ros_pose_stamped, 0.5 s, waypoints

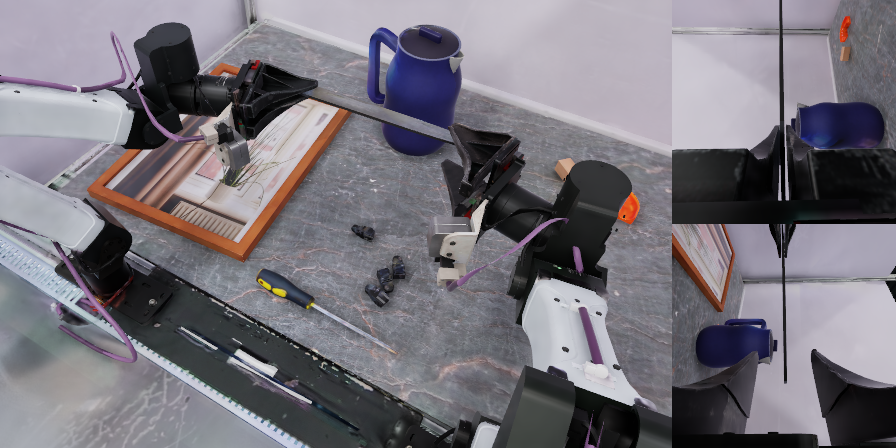R 277 -118 264, 20 98 -1, 3 0 100, 57. L 298 107 261, 35 -94 1, -3 -2 -100, 5. Camera -205 -227 716, 54 31 -78, 50 -87 0
right_pose: {position: {x: 0.2767, y: -0.1184, z: 0.2638}, orientation: {x: 0.081, y: 0.705, z: 0.701, w: 0.062}}
right_gripper: {position: 0.0572}
left_pose: {position: {x: 0.2985, y: 0.1066, z: 0.2609}, orientation: {x: -0.134, y: 0.692, z: -0.700, w: 0.114}}
left_gripper: {position: 0.0052}

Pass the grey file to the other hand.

right_pose: {position: {x: 0.2937, y: -0.1090, z: 0.2664}, orientation: {x: 0.080, y: 0.709, z: 0.698, w: 0.064}}
right_gripper: {position: 0.0583}
left_gripper: {position: 0.0000}
